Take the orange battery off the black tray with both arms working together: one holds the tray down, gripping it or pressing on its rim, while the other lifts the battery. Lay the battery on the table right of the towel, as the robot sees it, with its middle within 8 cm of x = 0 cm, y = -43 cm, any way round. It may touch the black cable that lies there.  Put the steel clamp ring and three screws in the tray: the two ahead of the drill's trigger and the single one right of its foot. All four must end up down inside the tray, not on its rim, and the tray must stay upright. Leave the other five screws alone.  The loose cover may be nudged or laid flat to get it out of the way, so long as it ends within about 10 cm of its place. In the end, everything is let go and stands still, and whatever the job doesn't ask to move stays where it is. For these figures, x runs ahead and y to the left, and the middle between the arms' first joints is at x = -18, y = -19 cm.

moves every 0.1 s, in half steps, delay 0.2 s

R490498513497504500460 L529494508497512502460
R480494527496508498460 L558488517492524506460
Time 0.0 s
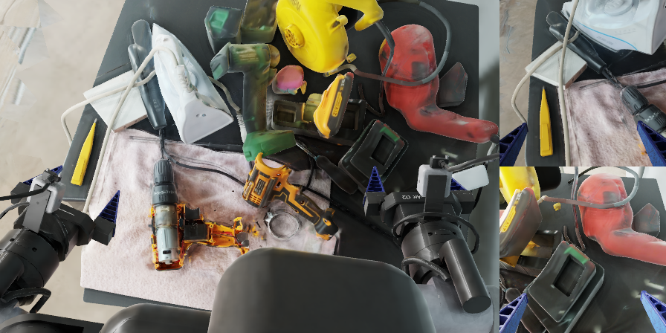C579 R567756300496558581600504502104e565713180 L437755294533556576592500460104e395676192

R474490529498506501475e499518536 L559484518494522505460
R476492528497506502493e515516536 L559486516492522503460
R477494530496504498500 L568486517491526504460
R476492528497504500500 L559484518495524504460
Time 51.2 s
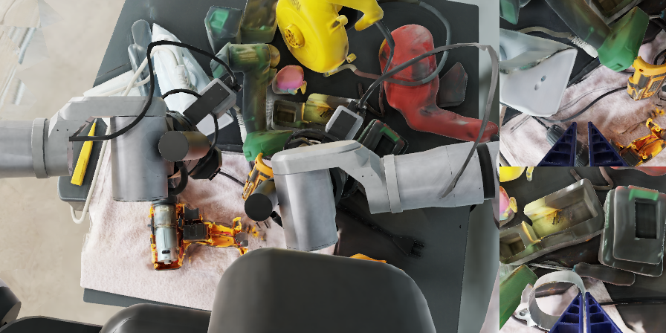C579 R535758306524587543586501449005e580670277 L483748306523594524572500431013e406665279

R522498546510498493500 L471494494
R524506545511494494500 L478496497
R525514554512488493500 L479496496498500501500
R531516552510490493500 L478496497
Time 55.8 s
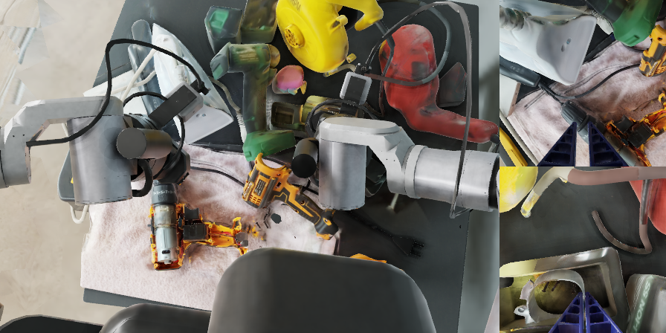C579 R546780326515588545595499470004e584679273 L472746304521595523573500432013e399659273

R498510507478504507500
R498510507477504510500
R499504508489504506500e490510500
R502500509
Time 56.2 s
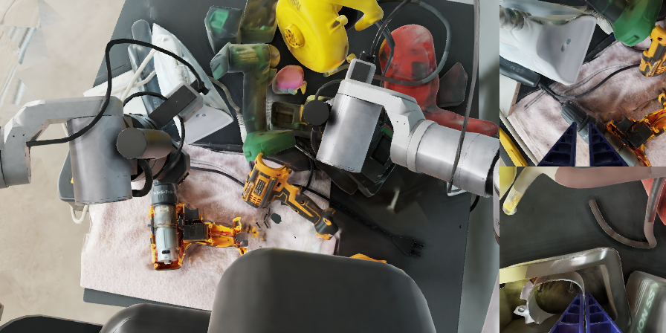C579 R546782326510595528595500467004e582678274 L472746304521595523573500432013e399659273

R496502498
hold
hold
R499494498498500501514
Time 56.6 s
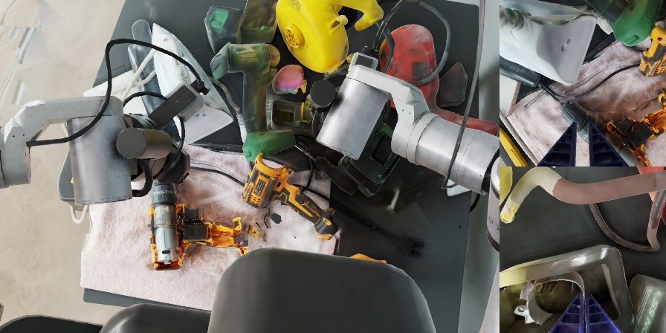C579 R546782327510595528594500467004e581678274 L472746304521595523573500432013e399659273

R498486497498500501508
R494452495502506499500
R487422492506512498500
R472408496512520496500
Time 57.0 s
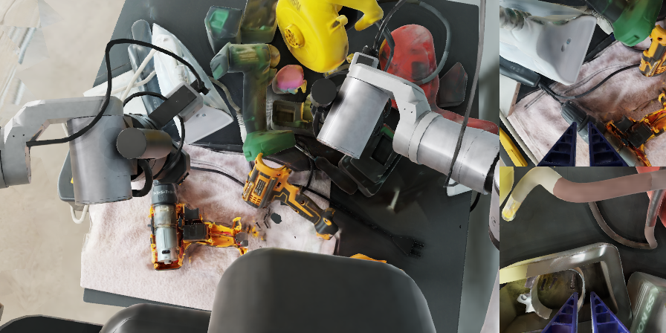C579 R546778326511596527593499464013e582676274 L472746304521595523573500432013e399659273

R467410492515528494500
R475448496510514497500e492490506
R487484500e499506498
R501502494
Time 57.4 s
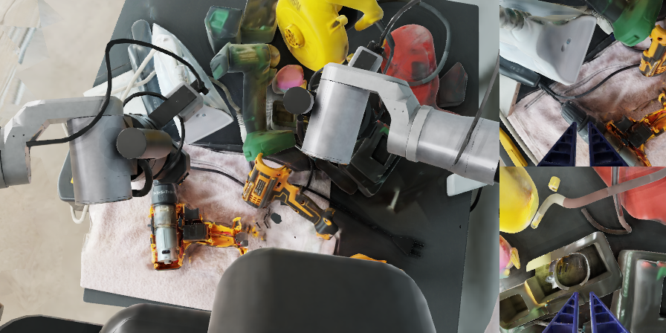C579 R541762325518592534587500451012e582670276 L472746304521595523573500432013e399659273

hold
hold
hold
hold
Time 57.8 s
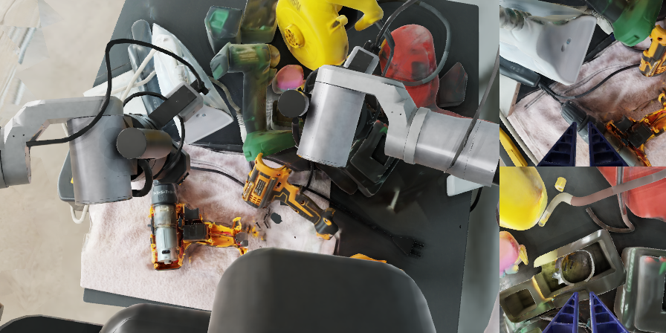C579 R541762324519592533587500451012e582671276 L472746304521595523573500432013e399659273

hold
hold
hold
hold
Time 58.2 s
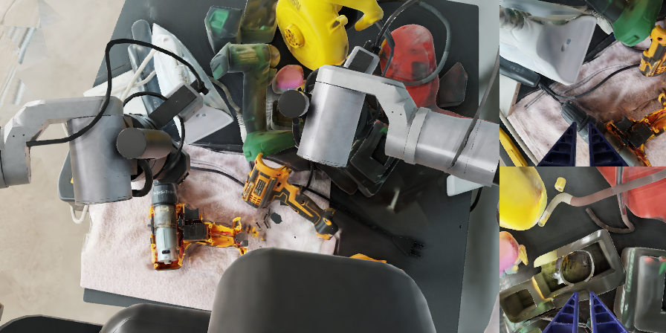C579 R541762324519592533587500451012e582671276 L472746304521595523573500432013e399659273

hold
hold
hold
hold
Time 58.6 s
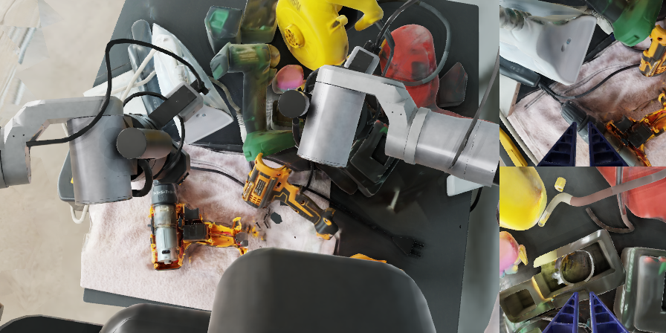C579 R541762324519592533587500451012e582671276 L472746304521595523573500432013e399659273

hold
hold
